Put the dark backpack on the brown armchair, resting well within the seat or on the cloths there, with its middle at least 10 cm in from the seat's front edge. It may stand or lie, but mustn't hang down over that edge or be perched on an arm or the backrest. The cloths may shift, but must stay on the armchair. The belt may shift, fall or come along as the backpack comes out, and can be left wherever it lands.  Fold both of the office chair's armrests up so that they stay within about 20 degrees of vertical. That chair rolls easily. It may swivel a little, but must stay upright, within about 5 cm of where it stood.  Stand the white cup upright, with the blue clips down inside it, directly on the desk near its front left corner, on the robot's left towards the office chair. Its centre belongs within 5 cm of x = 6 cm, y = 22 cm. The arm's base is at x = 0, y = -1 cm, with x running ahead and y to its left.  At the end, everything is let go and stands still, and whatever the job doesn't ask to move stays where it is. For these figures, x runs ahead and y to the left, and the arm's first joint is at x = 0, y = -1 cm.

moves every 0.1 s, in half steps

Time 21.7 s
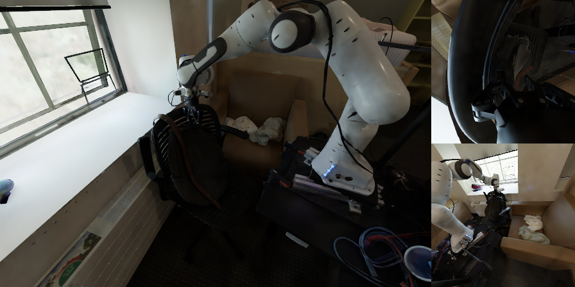C540 R475640449505597477571481433055e562519408

R484530503
R484528503
R484524503500502504460
R482520503500502504460
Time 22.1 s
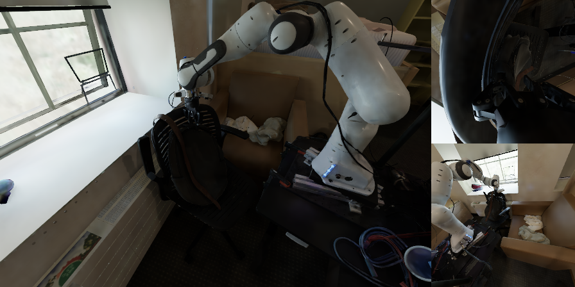C540 R475642449505597477571481433047e561520408

R482516503502502504460
R486516501500500504460
R492518497500500502468
R496520494498500500479
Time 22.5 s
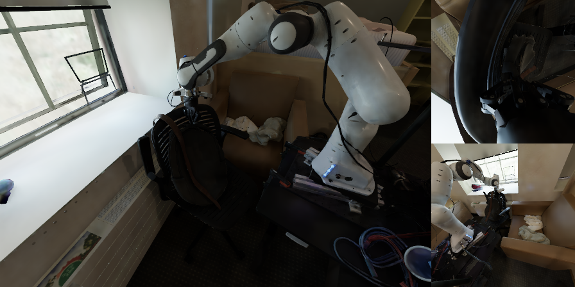C540 R473641451503598479571484432012e561520408

R499522490498500498488
R499522490498500498489
R499522490498500498489
R499520490498500498489
R501520490
R501520490
R501520490
R501520490
R501520490
R501520490
R501520490
R501520490
R501520490
R501520490
R501520490
R501520490
R501520490
R501520490
R501520490
R501520490
R501520490
R509488483500500500490
R516454477502500504490
R526420472502500506490
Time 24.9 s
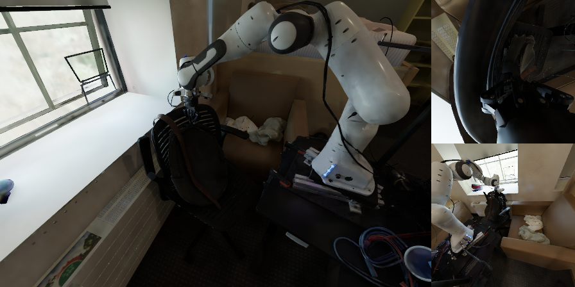C540 R473641450502598479572484432011e562519408

R532388466505500508490
R538358465507502508490
R540336469509504509490
R532362478509504509490
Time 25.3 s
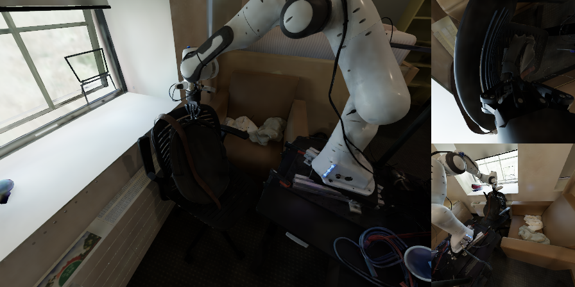C540 R477629446500598481572487432011e567508404

R541360481509510507490
R549358482509514507490
R557346486511520507490
R563330487511524507490
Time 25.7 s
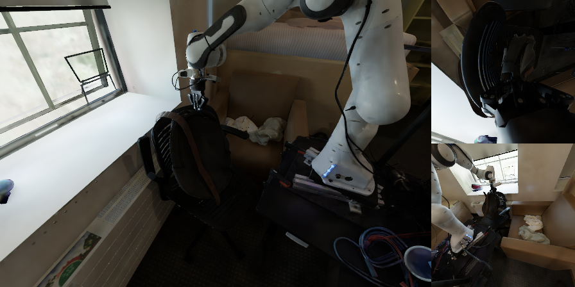C540 R482614445496598483569490428011e576496399

R551360490511520507490
R555358488510522505490
R561356486510524505490
R567342487510526505490
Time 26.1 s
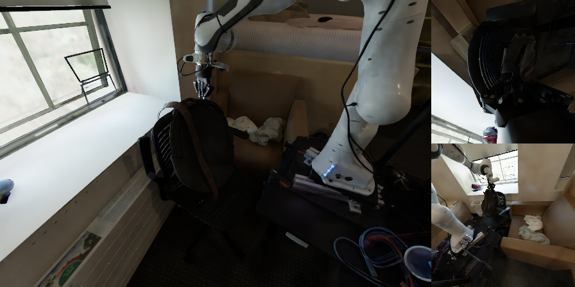C540 R489598443492599486562494422011e587487393

R555368490510520503490
R560358492510522503490
R562352492510524503490
R566340493512526503490
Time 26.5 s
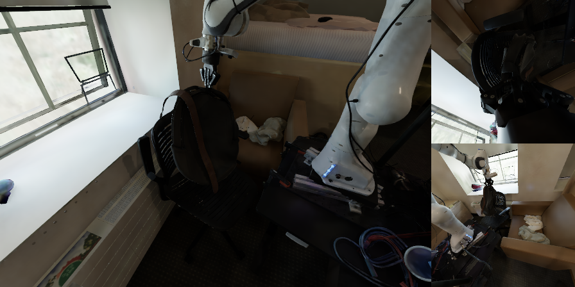C540 R495586442490599489556496417011e597481388

R552366494510520503490
R554358494510522505490
R558354494510524505490
R564340495512528505490
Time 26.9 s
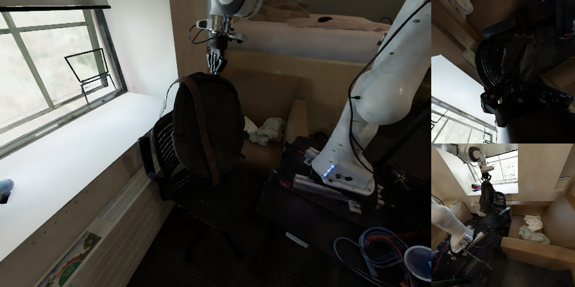C540 R503568441489599492547499412011e608476382

R552368498512522505490
R554360498513524507490
R540396501510518505490
R529422506508514505490
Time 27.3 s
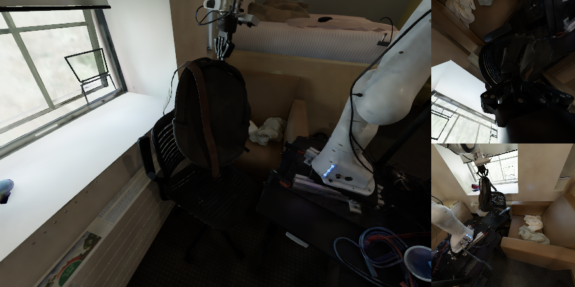C540 R508556439487599495541501409011e617474378

R517444509508510503490
R509458513508510503490
R507460514508508503490
R505458514508508503490
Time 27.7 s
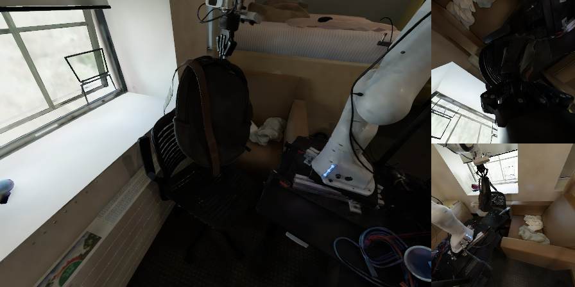C540 R510554439487599496539502408011e619474376

R503458512506506504490
R501466508504504504490
R498478506
R496492504
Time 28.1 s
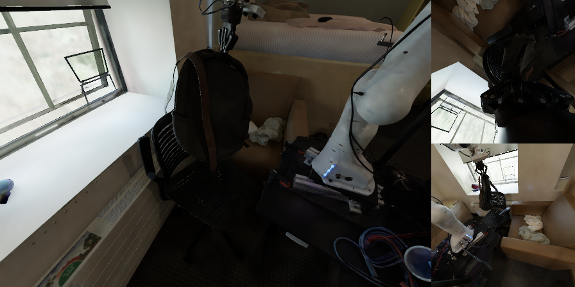C540 R511548440484599500536506407011e622474375

R496502502
R496506500
R494506500
R494506502
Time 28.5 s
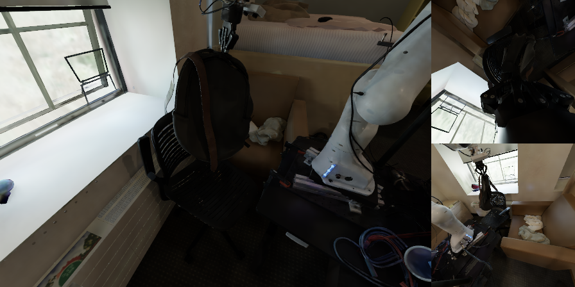C540 R511548440485599499536505407011e622474375

R494504502
R494502502
R496500500
hold
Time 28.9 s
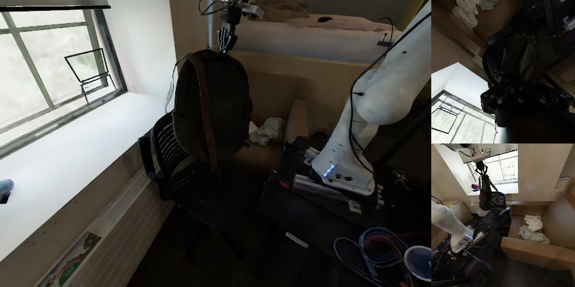C540 R510549440485599499536505407011e621474376

hold
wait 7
R525494518500506500490
R547488537500510500490
R568480555502516500490
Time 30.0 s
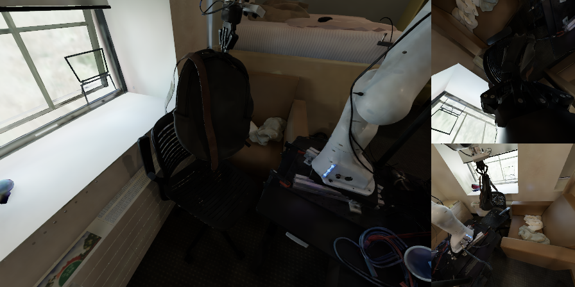C540 R513548443486599499535504406011e621474376

R562482548502514500490
R568480547502514500490
R569482545500516500490
R578482551500518500490
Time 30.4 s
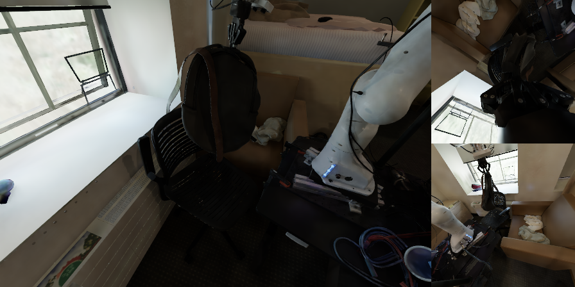C540 R522545451486599501528505404011e624474375

R563488542500514500490
R567486543502514500490
R567486545502514500490
R576484551502516500490
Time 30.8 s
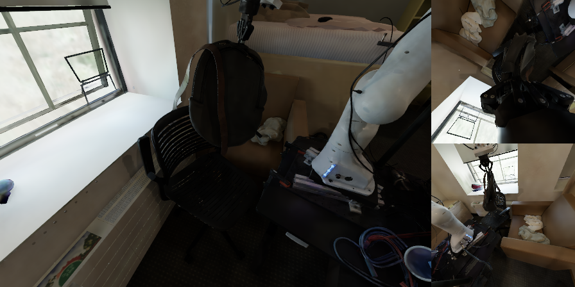C540 R531542458486599502521505402011e627474375

R563488540500514500490
R565486541500514500490
R565484545500514500490
R572480553502516500490
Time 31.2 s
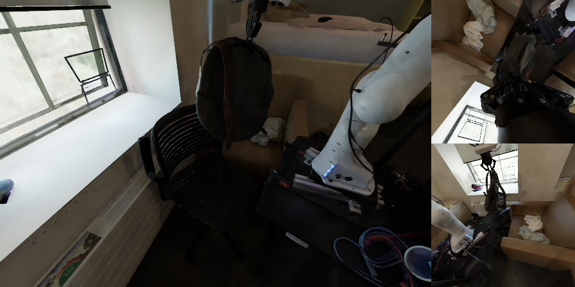C540 R540541465487599503513504401011e629474374

R557482544502512500490
R559480546502512500490
R562480548500514500490
R568478555500514500490
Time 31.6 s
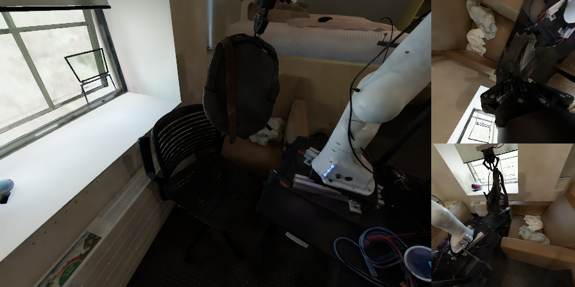C540 R549538472487599504505504400011e630474374

R555482546502512500490
R558482550502512498490
R560482552502512498490
R566480559500514498490
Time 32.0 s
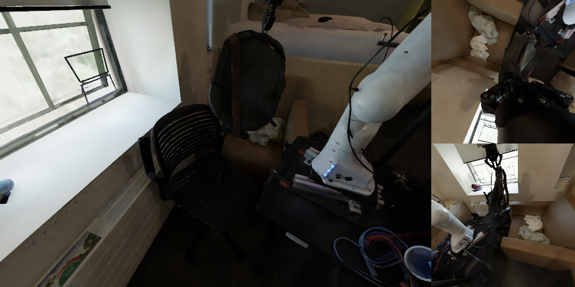C540 R559535479488599505497505400011e631474375

R554484550500510498490
R554486556500512498490
R556488560502514498490
R565488567502516498490
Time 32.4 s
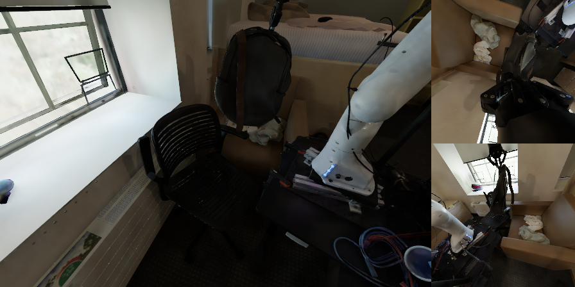C540 R568533486488599506489505401011e631474376

R552492556502512498490
R556496558500516496490
R556498560500520496490
R565500567500526496490
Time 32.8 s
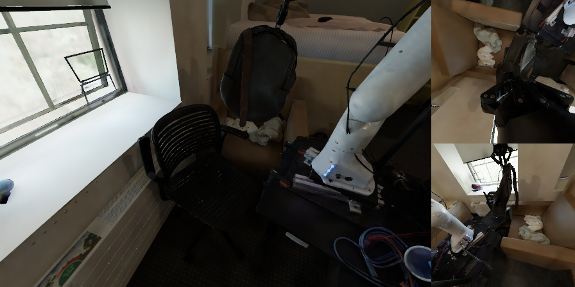C540 R576532492489599507482505402011e630474378

R552500558500522496490
R554506558500528496490
R554510560498534498490
R552512558498534498490
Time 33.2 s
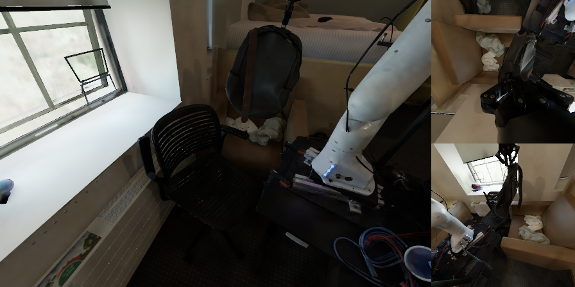C540 R586533500492599508467505406011e628474381

R559520564498540498490
R561526566498546498490
R544522555498538498490
R544526559500540500490
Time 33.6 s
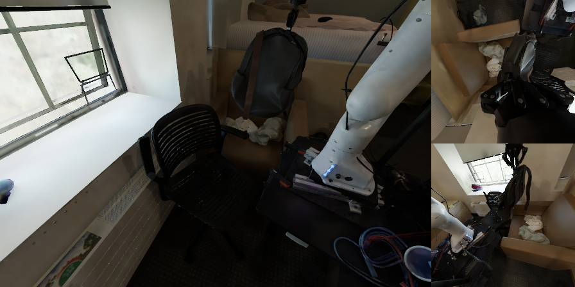C540 R595535506495600507451504413011e626475385

R547528563500544500490
R534522556502536502490
R543526561502540502490
R547528567502544504490
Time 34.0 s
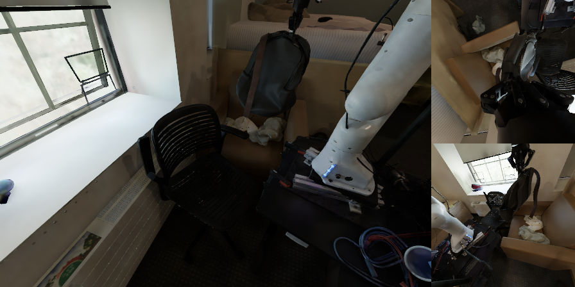C540 R603539512499600507436504423011e623476389

R534524558502536504490
R539532561502540504490
R543540563502546504490
R528534552502536504490
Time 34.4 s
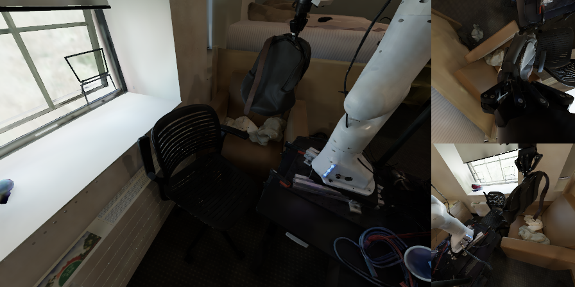C540 R611543518501600506420504440011e621477395

R532548552502540504490
R532560550502544504490
R523550542502536504490
R523564538502538504490
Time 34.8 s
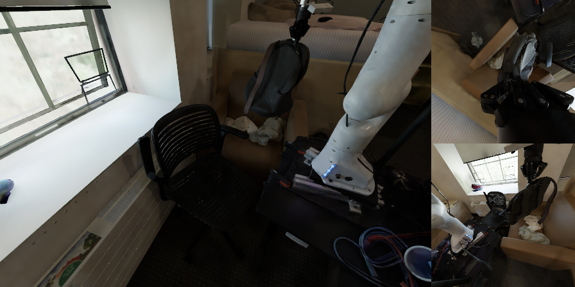C540 R615550523503600505411505454011e619479399

R520574533502540506490
R516570529504536506490
R516584523504536506490
R513592515504538506490
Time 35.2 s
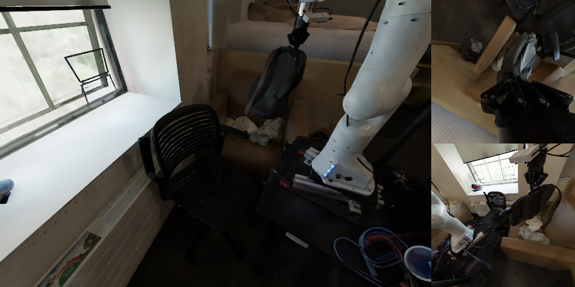C540 R618560526504600504404505472011e617481404

R511598511504540506490
R511602507505540508490
R510606505505540508490
R510606503504540506490
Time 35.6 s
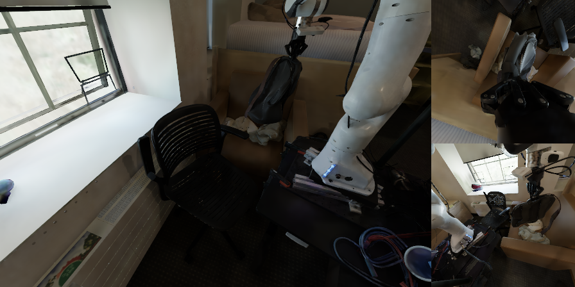C540 R620574527504600504401505490011e615482407

R512606503504540506490
R512606503504542506490
R512606501504542506490
R514608501504540506490
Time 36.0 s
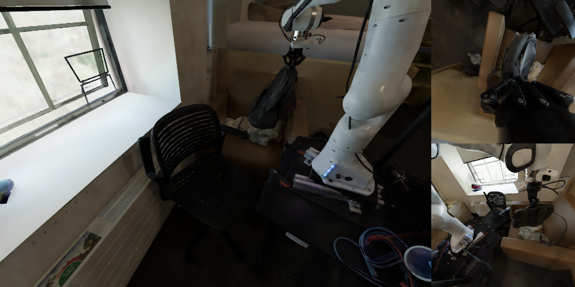C540 R621589527505600503400504509011e612485411

R514610501504536506490
R514606499504534506490
R516606499504528506490
R516606499504524506490
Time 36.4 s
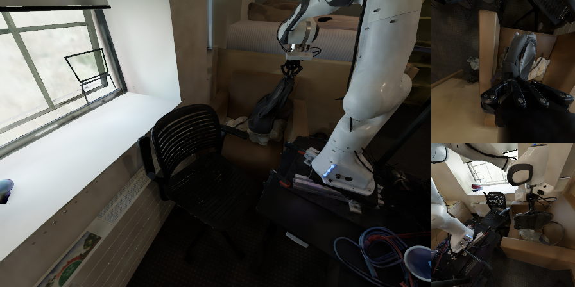C540 R621603527504600503403503523011e609489416

R516586499504518506490
R514588497504512506490
R512592497505508508490
R520598493505506510490
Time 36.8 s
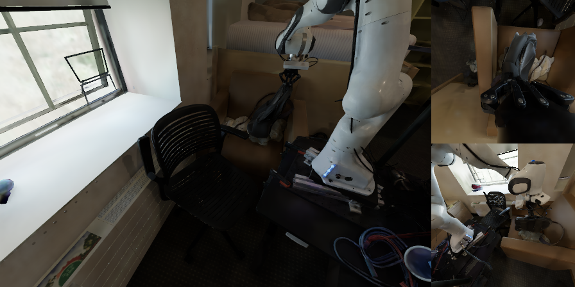C540 R622614527503600504404501529010e607492420

R531602490505504514490
R557604478505502518490
R576606466506502522490
R589602457506502524490
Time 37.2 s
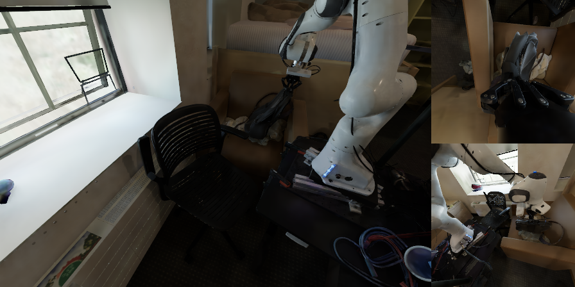C540 R627623527493599508405491530010e610495425

R589600451506502524490
R583600450506502524490
R576600448506502522490
R570598449505502520490
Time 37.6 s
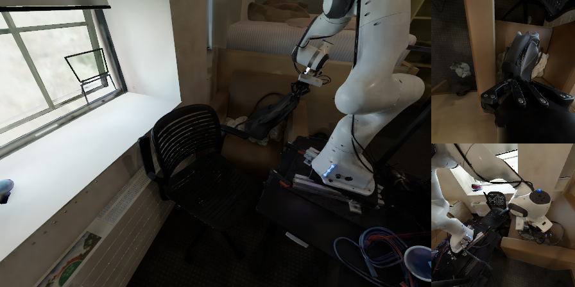C540 R640631524481597512407478531010e619497428

R563592451505502518490
R547580457503500514490
R539572461503500512491
R532564466503500510491
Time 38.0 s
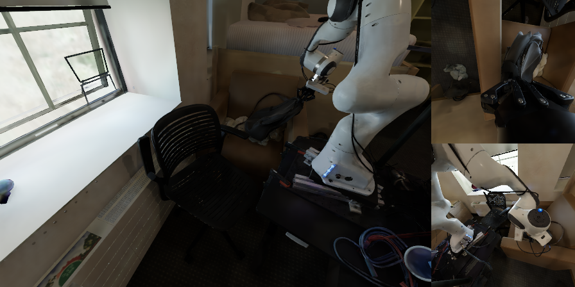C540 R647638521474595515409470530009e626500431

R528560468501502510491
R522554470501502508491
R520550472501500508491
R516548475501500508491
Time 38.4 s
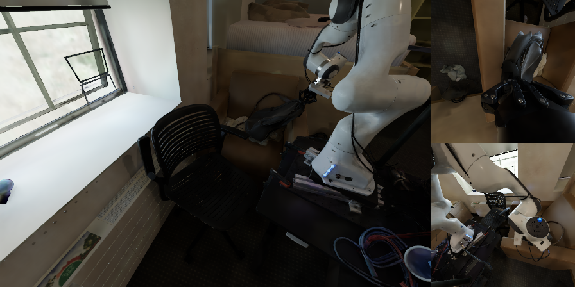C540 R650641520471594516410467530009e628501432

R516546475499500508491
R516546473499502508491
R518548473499502508491
R516546473499502508491
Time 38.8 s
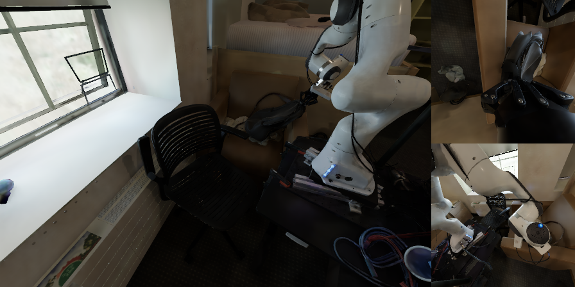C540 R652643519469593517411465530009e630502433

R514544473498502506540
R510540475498502504540
R506536475498500502538
R504532478500500502529
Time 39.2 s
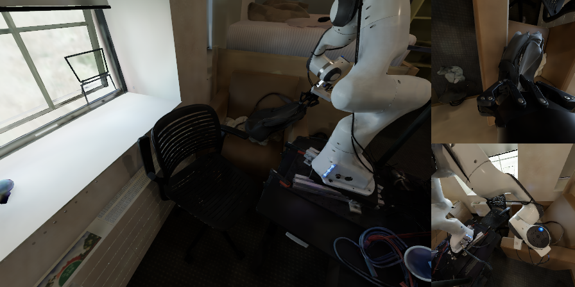C540 R653645519467593516412464530034e631504434

R504530478500500502519
R508530475498502502510
R510528475
R509520479
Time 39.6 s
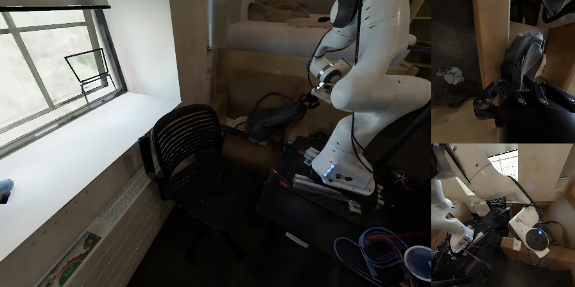C540 R653648517466593516412463531049e632505435

R503510488
R500500494
R498496500
R498494500
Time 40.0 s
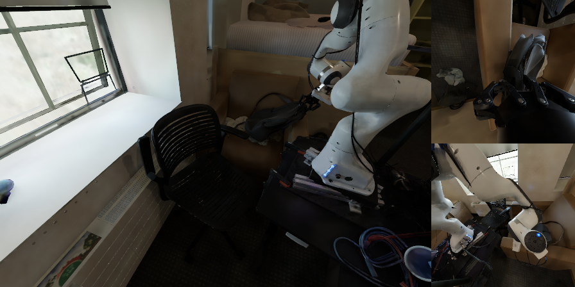C540 R654649516466593516412463531049e633505435

R498494500
R498494498
R498494498
R498494498
R498494498
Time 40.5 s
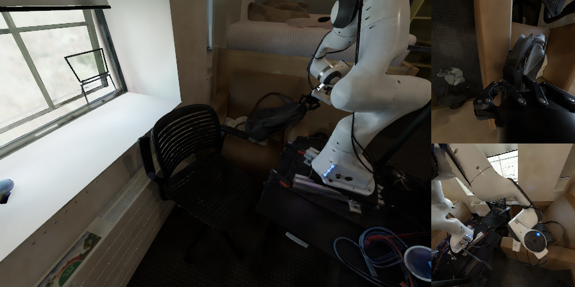C540 R654649516467593516412463531049e633505435

R498496498
hold
hold
hold
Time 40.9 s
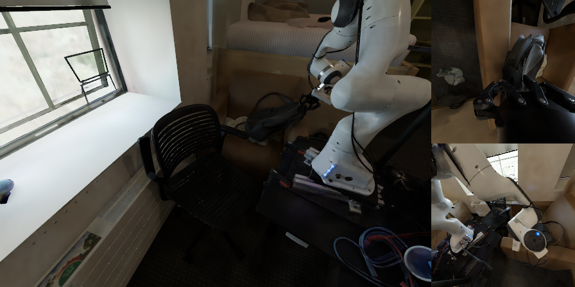C540 R653648516466593516412463531049e633504435

hold
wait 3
R514468495
R523438488
R508402477
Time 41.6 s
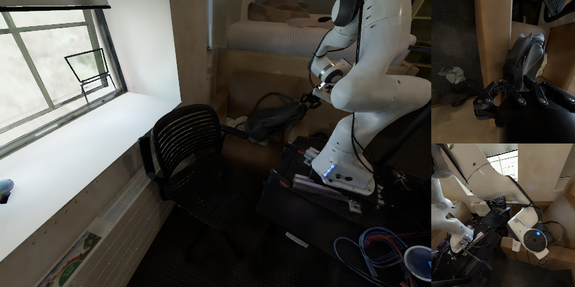C540 R656645516468593518412464531049e632502433

R488378467
R454386451494498506500
R434406441493498509500
R429432437491498509500
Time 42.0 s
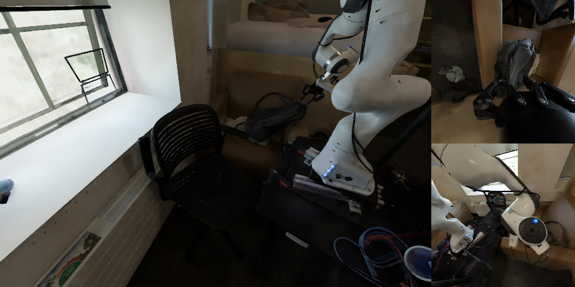C540 R651630513466592518413461531049e630493424

R427468431489498511500
R425492429487498513500
R423506429485498513500
R419512434487500515500
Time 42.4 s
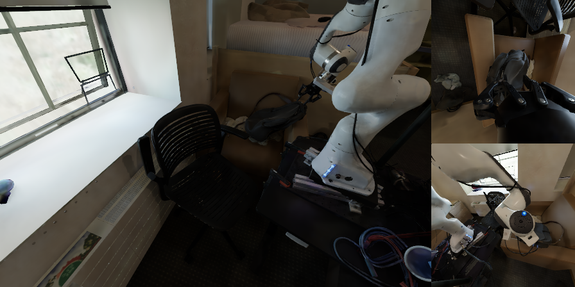C540 R640628504461591514415459532049e628488418

R413510440487500517500
R412508444489502517500
R412506446489502517500
R412504448489502519500
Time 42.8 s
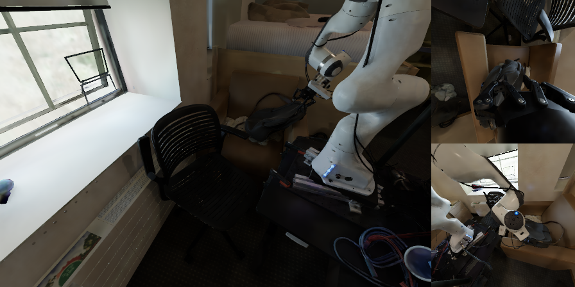C540 R628632495455589509417455534049e626487416

R412504448491502519500
R412504448491502519500
R412504448491502517500
R412504450491500517500
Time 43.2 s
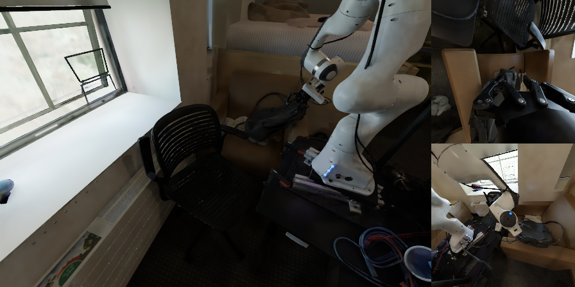C540 R615634487449586505421451537049e624486415

R412504450491500519505
R412504452493500519505
R414504452493500519500
R414506452493498519500
